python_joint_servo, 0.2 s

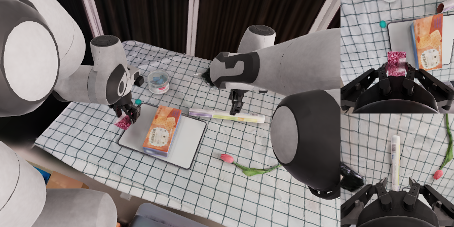R joints 23 33 -1 -102 3 136 49, 612 9 99, 1 3 -100, -96 -28 -2, 68. L joints 24 -2 -9 -154 -2 152 -24, 398 353 107, 0 -1 -100, -10 -100 1, 52. Camera -3 0 795, 55 24 -80, 40 -92 -1
right.servo_j([0.401, 0.579, -0.015, -1.773, 0.058, 2.368, 0.854])
right.gripper.move(0.068)
left.servo_j([0.411, -0.037, -0.161, -2.694, -0.027, 2.659, -0.411])
left.gripper.move(0.052)

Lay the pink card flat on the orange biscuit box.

right.servo_j([0.429, 0.629, -0.040, -1.712, 0.028, 2.336, 0.908])
left.servo_j([0.360, -0.068, -0.226, -2.674, -0.023, 2.605, -0.609])
left.gripper.move(0.013)
